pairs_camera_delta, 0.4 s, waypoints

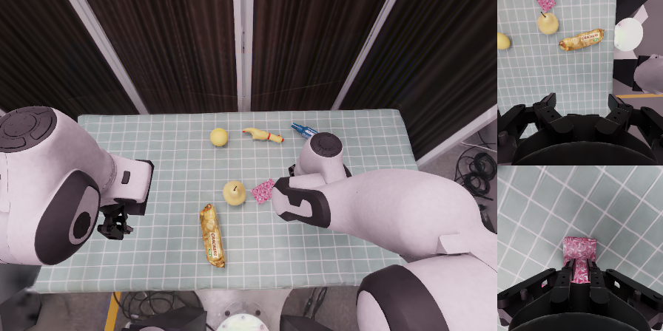R 167 80 916, 0 39 92, 56 77 -32, 20. L -249 91 607, -1 41 91, -5 91 -41, 85. Camera 901, 0 -39 -92

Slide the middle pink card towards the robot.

R: position x=+0 y=-1 z=+3 rotation rx=+0.2 ry=-0.5 rz=-0.1 grip=-1
